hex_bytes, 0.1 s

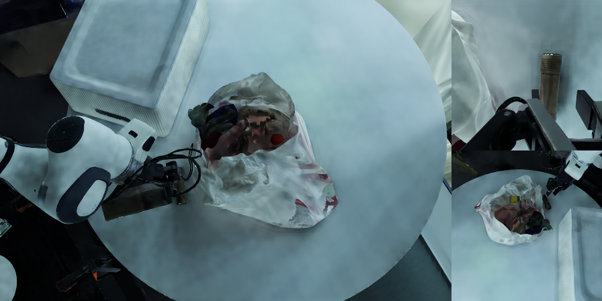R -138 941 190, 36 93 -5, -92 34 -18, 42. Camera 1014, 0 96 28, 100 0 0

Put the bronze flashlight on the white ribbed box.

8007F980C80480A80586D
